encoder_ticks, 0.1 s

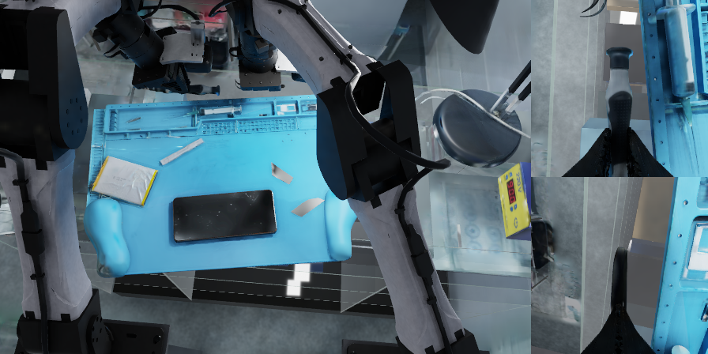R joints 30 150 135 -69 4 113, 461 32 19, 14 1 -99, -98 -13 -14, 0. L joints 1 134 103 -60 25 88, 441 166 20, -1 -42 -91, -100 -4 3, 13. Camera 1 0 702, 38 1 -93, 8 -100 2
2394,3751,3589,1267,2092,3331,0,2059,3569,3221,1366,2331,3049,13

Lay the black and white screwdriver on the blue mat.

2394,3761,3592,1265,2086,3331,0,2059,3569,3222,1378,2330,3050,0
